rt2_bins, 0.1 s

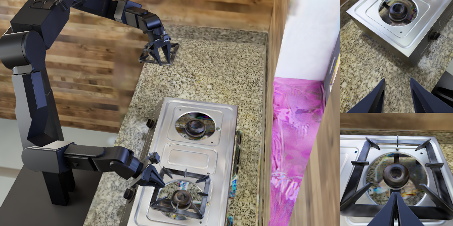R 518 -430 186, 81 -2 -58, 0 -100 3, 4. L 420 149 257, 42 -49 -76, -77 -64 -2, 37. Camera 709 -1320 1361, -13 72 -68, 98 18 0

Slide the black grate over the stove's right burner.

0 129 127 125 129 125 130 255 128 128 128 128 128 128 160
